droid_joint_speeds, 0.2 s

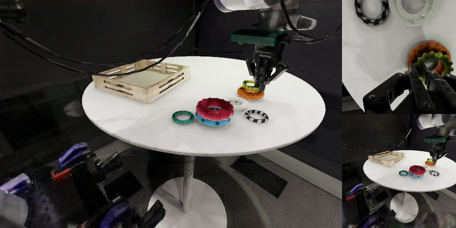R joints -7 44 -3 -79 -1 124 7, 728 -121 41, 0 -1 -100, 25 97 -1, 14. Camera 163 -321 262, 56 65 -52, 75 -67 -2

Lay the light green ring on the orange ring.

[0.00, 0.00, 0.00, -0.04, 0.00, 0.04, 0.00, 0.66]
